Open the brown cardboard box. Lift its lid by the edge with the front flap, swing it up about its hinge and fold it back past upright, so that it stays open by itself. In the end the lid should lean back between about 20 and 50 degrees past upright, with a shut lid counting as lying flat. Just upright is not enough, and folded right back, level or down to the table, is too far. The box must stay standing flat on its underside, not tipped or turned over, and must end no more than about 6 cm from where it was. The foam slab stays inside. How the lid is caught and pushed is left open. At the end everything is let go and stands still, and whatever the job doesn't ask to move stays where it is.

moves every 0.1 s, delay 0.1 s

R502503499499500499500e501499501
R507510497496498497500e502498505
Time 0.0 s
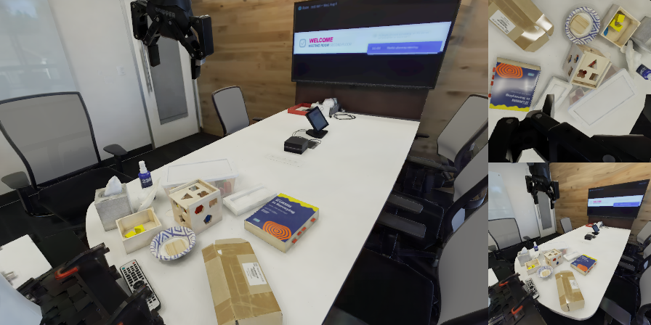C527 R469513370487595528410477537088e385448274

R515521493492496494500e505496511
R524533489487493491500e509493518
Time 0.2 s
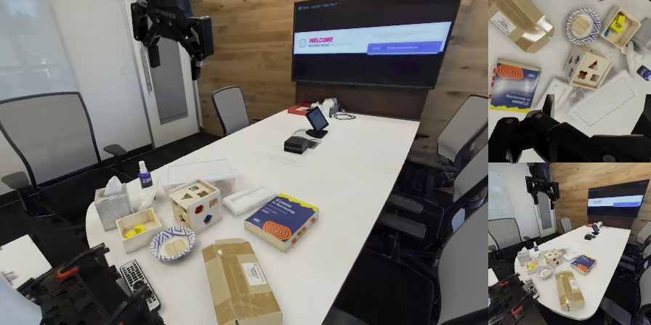C527 R470514369488596525409479537088e386448275

R533545486483489487500e513491526
R540555482479484485500e517489533
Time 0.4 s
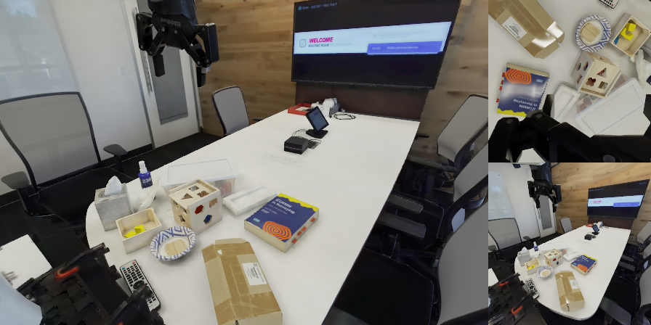C527 R474520367492598518407486534088e387447277

R545562478475479484500e521489540
R548566476472474484500e524489545
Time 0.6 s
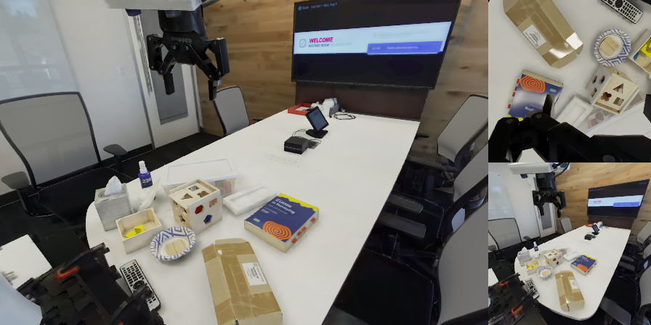C527 R479529364500600506404498527088e390445282

R549569475470469485500e528491550
R547571477469463486500e531493552
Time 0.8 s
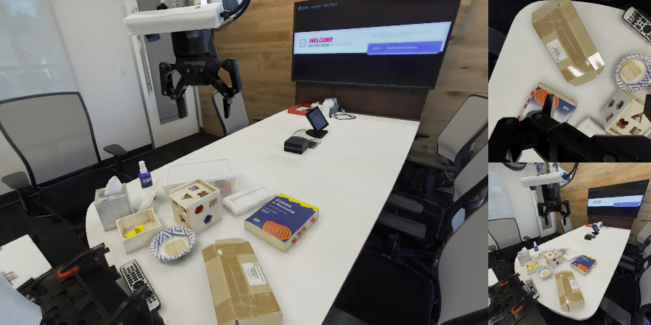C527 R486539360508599492401509513088e393444288

R543573480469458489500e534497554
R536575485469454493500e537500554
